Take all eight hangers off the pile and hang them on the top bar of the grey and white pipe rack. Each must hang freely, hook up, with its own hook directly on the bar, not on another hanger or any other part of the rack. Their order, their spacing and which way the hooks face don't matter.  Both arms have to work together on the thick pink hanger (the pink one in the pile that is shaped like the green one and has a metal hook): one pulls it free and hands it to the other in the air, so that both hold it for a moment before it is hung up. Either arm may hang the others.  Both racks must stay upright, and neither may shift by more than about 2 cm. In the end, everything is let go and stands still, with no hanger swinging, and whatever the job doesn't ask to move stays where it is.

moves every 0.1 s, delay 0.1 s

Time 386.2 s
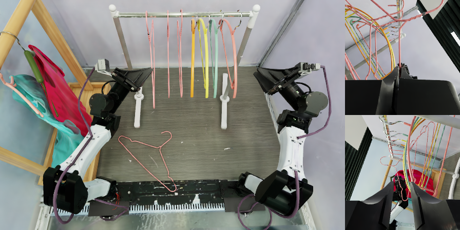C562 R575626361441478578505595531031 L482624362558456568500416445003

L502498496502502501497
L501498497
L501498497
L500498498
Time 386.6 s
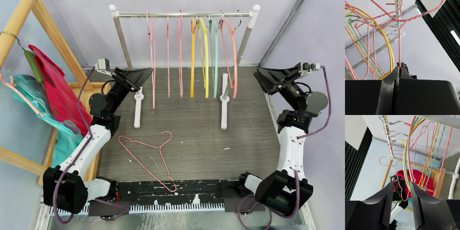C562 R575626361441478578505595531031 L482623362560455567500417445003

hold
hold
hold
hold
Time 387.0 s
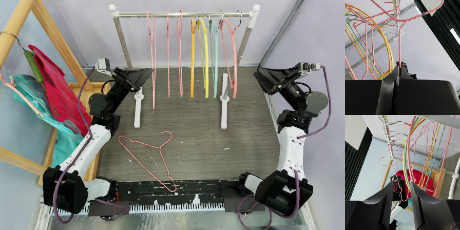C562 R575626361441478578505595531031 L482623361560455566499417444003

hold
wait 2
L502500510
L504498520
L506497528
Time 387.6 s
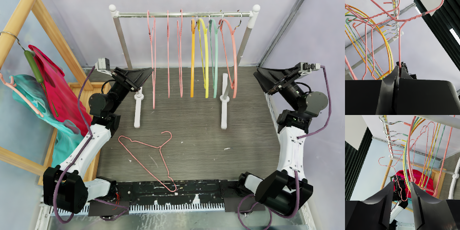C562 R575626361441478578505595531031 L483623362560455565499418443003

L507498530
L507497529
L506496528
L504502525
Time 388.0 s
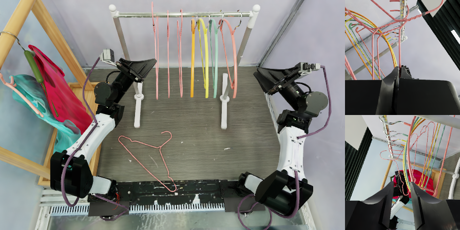C562 R575626361441478578505595531031 L485622372560455566499417444003

L502509522
L500517516
L499520511
L497513505
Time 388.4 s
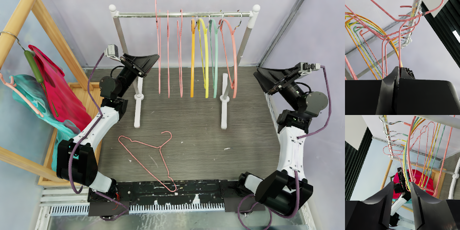C562 R575626361441478578505595531031 L487626379561456566500417445003

L497514501
L497517499
L497523500
L498525502496500501497
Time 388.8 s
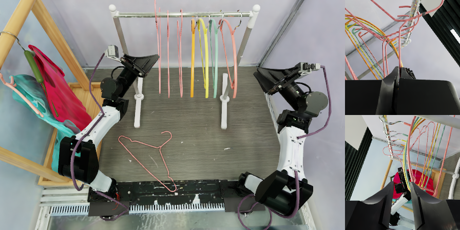C562 R575626361441478578505595531031 L487626379560452564499419441003

L498524504496500501497
L498523505496500501497
L498523505497500501497
L498525506496500501497
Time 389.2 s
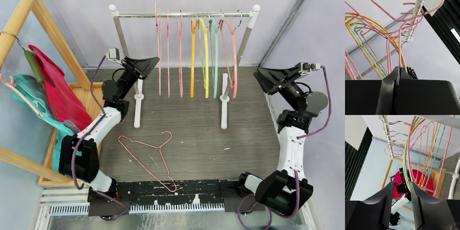C562 R575626361441478578505595531031 L487629379560453564499419441003

L497522505496499501497
L497518504496499501497
L497515502496499501497
L497513502497499501497
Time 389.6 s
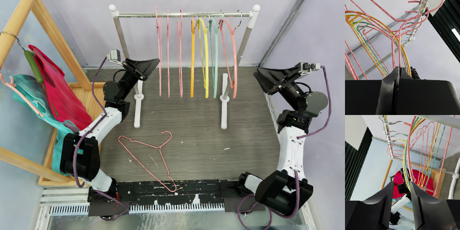C562 R575626361441478578505595531031 L487631380561453564499419442003

L497514502497499501497
L497514502497499501497
L497512503497499501497
L498506502
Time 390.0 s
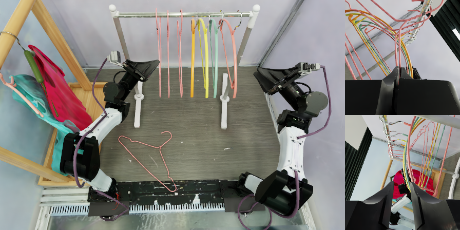C562 R575626361441478578505595531031 L487634380561454565499418443003

L499502501
hold
hold
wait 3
L500500500500500500529
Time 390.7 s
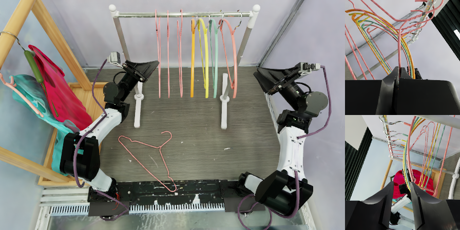C562 R575626361441478578505595531031 L486635380560455566500417444003

L500500500500500500529
L500500500500500500525
hold
hold
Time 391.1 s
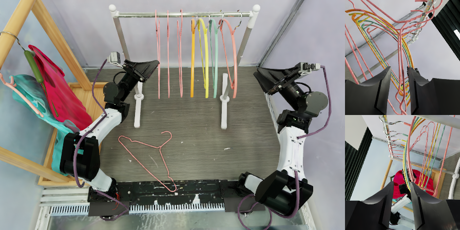C562 R575626361441478578505595531031 L486635380560455566500417444031

hold
hold
L492503497
L484505494
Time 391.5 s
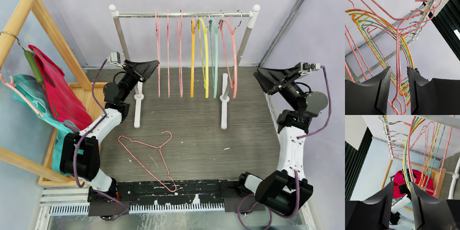C562 R575626361441478578505595531031 L486635380560455566500417444031

L478506491
L475501486
L477503478501501502500
L480508472499500506500
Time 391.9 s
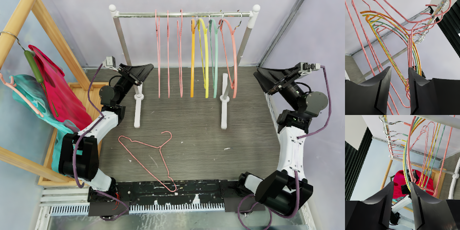C562 R575626361441478578505595531031 L479641381559459569503415447031

L487519470496498511500
L493527471494496515500
L499527479493496514500
L501535483491494516500
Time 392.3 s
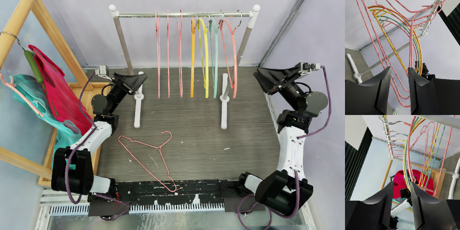C562 R575626361441478578505595531031 L474646372560466572511414450031

L502542484489493518500
L502539486489494516500
L503539483489492517500
L503540482488491519500
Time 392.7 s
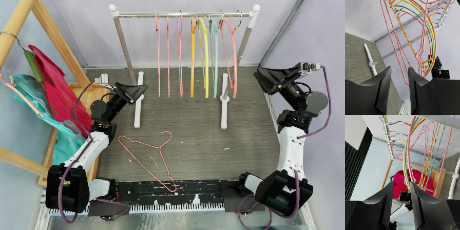C562 R575626361441478578505595531031 L474655366560481577526413458031

L503538485489492516500
L502541483488491518500
L501545483487489519500
L501542485488490517500
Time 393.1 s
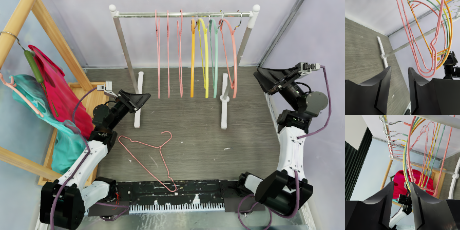C562 R575626361441478578505595531031 L476663359557495582540414467031

L501542482488490518500
L499543482487489520500
L498539484489490517500
L500541480488490519500
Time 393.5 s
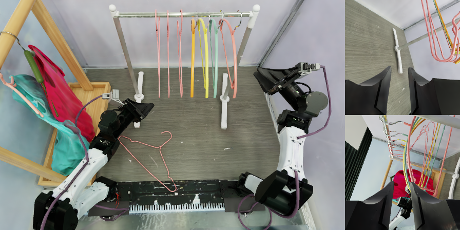C562 R575626361441478578505595531031 L479673353552512585554419478031

L497543479488488520500
L496537483489489518500
L497538479489489519500
L494540479489487521500
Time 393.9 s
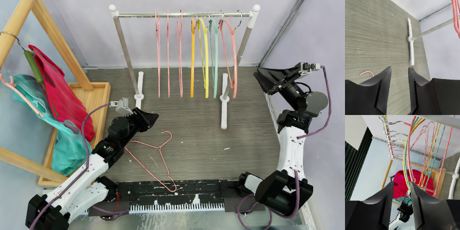C562 R575626361441478578505595531031 L482682346545527585566426489031

L494533482491488518500
L496533478490488519500
L494532480490485519500
L494526484491486516500
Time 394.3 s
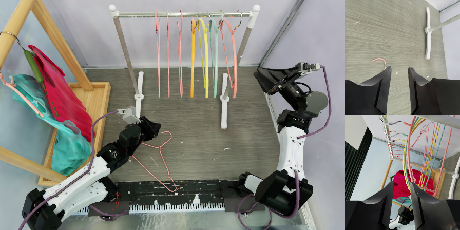C562 R575626361441478578505595531031 L483693338534542584579438499031

L498523481492486516496
L497520481492484516500
L497514485494485513500
L499518481493486515500
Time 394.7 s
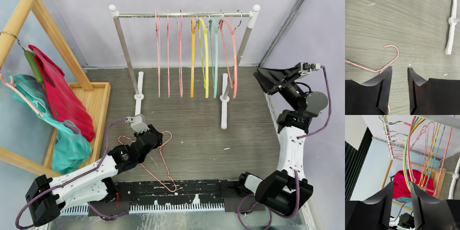C562 R575626361441478578505595531031 L486702330520556580588453510028

L495520480493484517500
L495515484495486514500
L497517479495487516500
L493517479495486516500
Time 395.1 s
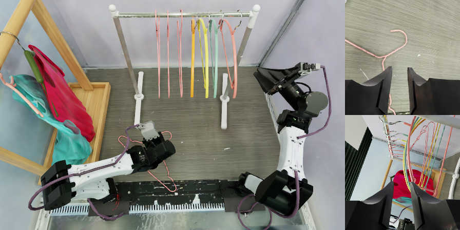C562 R575626361441478578505595531031 L490710323506566575592467521028

L494511484497487514500
L495510484498489514500
L491508486499489513500
L492502492501492511500
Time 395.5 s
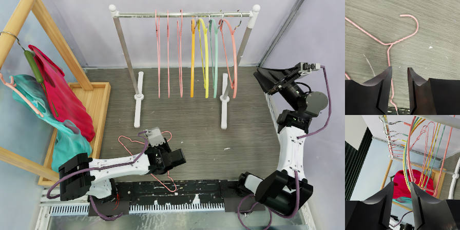C562 R575626361441478578505595531031 L491717317492571569593480530028

L493502491501493511500
L492501492501494510500
L495500492500494510500
L495499494501496509500
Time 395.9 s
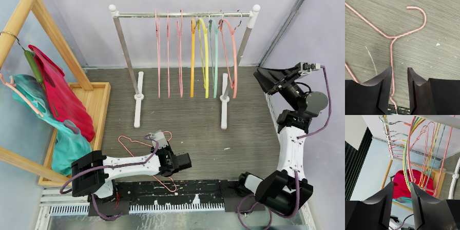C562 R575626361441478578505595531031 L492720314484573567592487536028

L494498494501496509500
L493498494501496508500
L494499493500497508500
L494499492500497508500
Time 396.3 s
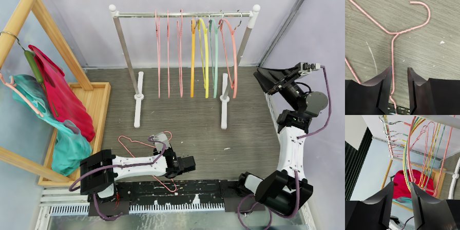C562 R575626361441478578505595531031 L493722312479573565592492539028

L495499492499497509500
L495499492499497508500
L494498494499498507500
L492496495500499506500
